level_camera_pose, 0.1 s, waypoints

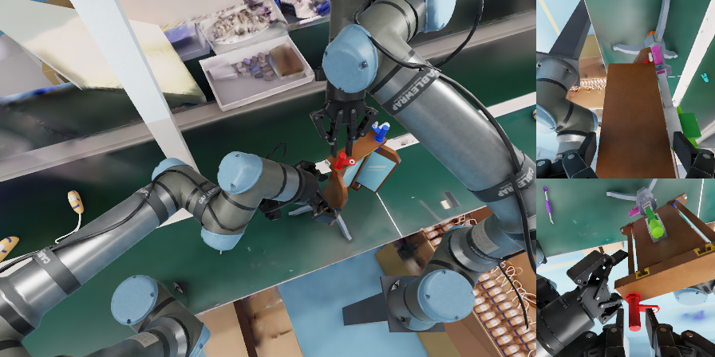R 147 543 351, 4 84 -55, 99 2 11, 28. L 145 675 306, 67 72 18, -26 0 97, 88. Camera 1008, -2 89 46, 100 2 0
R537636338504584445599502511028 L536669327567572518474500597088

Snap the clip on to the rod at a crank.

R537634339503583445599503510028 L534667326567572518474500597088
